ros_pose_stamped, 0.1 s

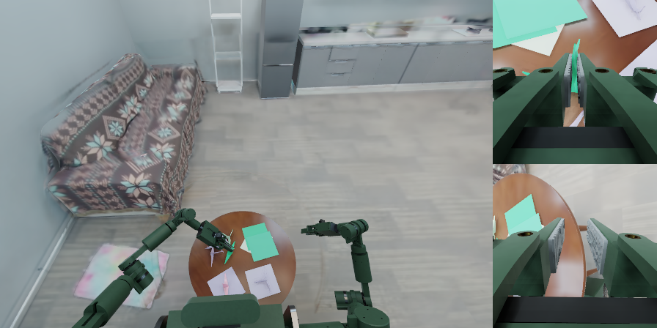R 513 -407 127, 37 44 -82, -8 -86 -50, 25. L 475 7 53, -23 -67 -70, -97 22 10, 5. Camera -62 -45 1274, 69 -4 -72, -6 -100 0
right_pose: {position: {x: 0.5125, y: -0.4067, z: 0.1270}, orientation: {x: -0.950, y: 0.085, z: -0.172, w: 0.246}}
right_gripper: {position: 0.0246}
left_pose: {position: {x: 0.4746, y: 0.0067, z: 0.0531}, orientation: {x: 0.593, y: -0.707, z: 0.202, w: 0.328}}
left_gripper: {position: 0.0049}

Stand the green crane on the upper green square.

right_pose: {position: {x: 0.5126, y: -0.4068, z: 0.1272}, orientation: {x: -0.950, y: 0.085, z: -0.172, w: 0.246}}
right_gripper: {position: 0.0259}
left_pose: {position: {x: 0.4661, y: 0.0104, z: 0.0570}, orientation: {x: 0.593, y: -0.707, z: 0.201, w: 0.328}}
left_gripper: {position: 0.0002}
